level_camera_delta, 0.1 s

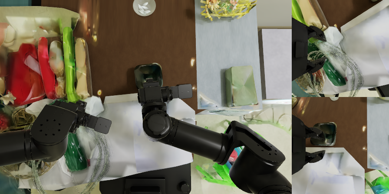R 19 795 114, -2 98 21, 10 21 -97, 45. L -274 780 -2, -20 98 -5, -31 -11 -94, 69. Camera 852, 0 99 11, 100 0 0

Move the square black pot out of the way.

R500500500500500500455 L500500500500501500460
